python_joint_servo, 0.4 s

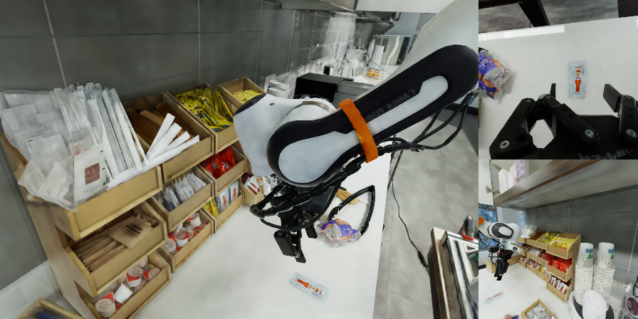R joints 66 26 -46 -115 20 106 12, 430 197 118, -43 -13 -89, 4 99 -16, 70. Camera 371 656 557, 41 -78 -47, -87 -49 5
arm.servo_j([1.154, 0.449, -0.808, -2.003, 0.342, 1.842, 0.217])
arm.gripper.move(0.070)

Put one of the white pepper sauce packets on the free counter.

arm.servo_j([1.156, 0.457, -0.806, -2.003, 0.340, 1.851, 0.220])
